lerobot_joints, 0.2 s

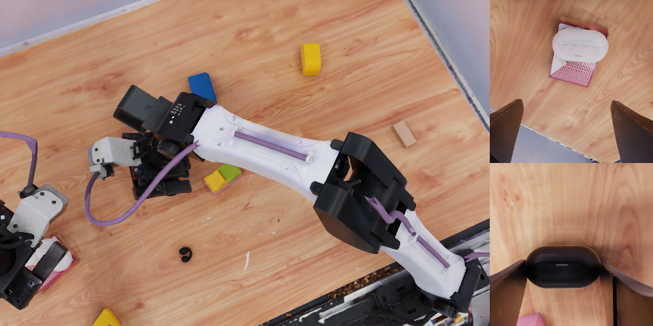R joints 40 139 118 -48 -23 -39, 375 66 26, -1 51 -86, 99 -10 -6, 68. L joints -2 88 72 -59 6 56, 305 308 128, 24 -12 -96, -84 -53 -14, 81. Camera 157 -6 755, 24 -10 -96, -39 -92 0
{"right_j1.pos": 39.7, "right_j2.pos": 138.9, "right_j3.pos": 117.7, "right_j4.pos": -48.1, "right_j5.pos": -23.4, "right_j6.pos": -39.2, "right_grip.pos": 74, "left_j1.pos": -1.6, "left_j2.pos": 88.2, "left_j3.pos": 71.8, "left_j4.pos": -59.2, "left_j5.pos": 6.1, "left_j6.pos": 56.2, "left_grip.pos": 88}

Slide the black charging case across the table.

{"right_j1.pos": 41.2, "right_j2.pos": 135.2, "right_j3.pos": 113.9, "right_j4.pos": -44.1, "right_j5.pos": -25.2, "right_j6.pos": -41.5, "right_grip.pos": 60, "left_j1.pos": -1.5, "left_j2.pos": 87.6, "left_j3.pos": 71.6, "left_j4.pos": -58.4, "left_j5.pos": 6.1, "left_j6.pos": 55.9, "left_grip.pos": 88}
